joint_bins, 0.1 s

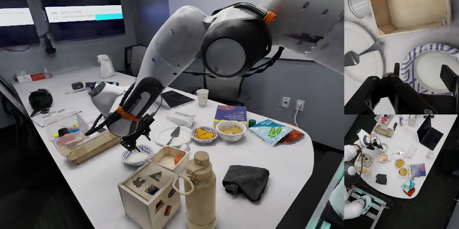R joints 32 62 -16 -71 -15 126 31, 706 181 102, 9 -43 -90, 0 90 -43, 64. Camera 30 534 592, 71 -56 -43, -65 -75 -9

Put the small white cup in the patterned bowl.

125 125 128 123 134 129 135 208
